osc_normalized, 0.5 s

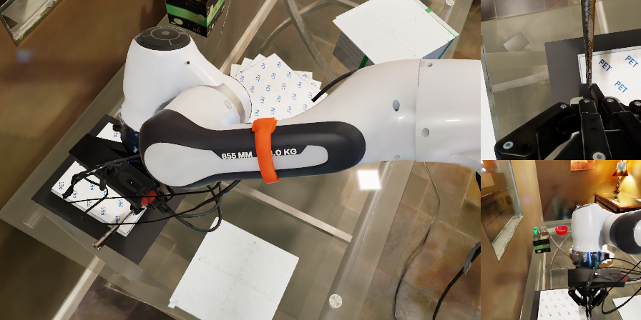R 417 340 82, -31 22 -92, 61 79 -2, 6. Camera 151 201 801, 45 -6 -89, -3 -100 6

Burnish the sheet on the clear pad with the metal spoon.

[0.234, -0.605, -0.239, -0.112, -0.149, -0.150, 1.00]
